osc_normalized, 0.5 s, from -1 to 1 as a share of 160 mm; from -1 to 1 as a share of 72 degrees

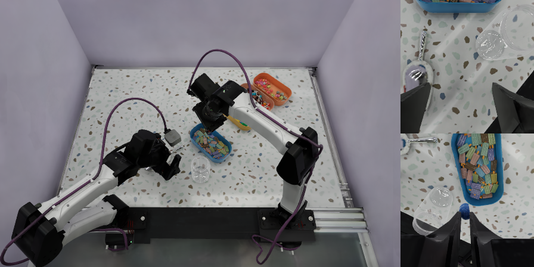R 280 -20 190, 27 22 -94, 55 -83 -4, 11. L 185 119 117, 42 -60 -68, -74 -66 13, 86. Camera -170 11 974, 48 0 -88, 0 -100 0

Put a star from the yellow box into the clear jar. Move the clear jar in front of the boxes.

[-0.447, 0.213, -0.093, -0.003, 0.001, 0.003, 1.00, 0.247, 0.319, -0.059, 0.024, 0.193, 0.375, -0.99]
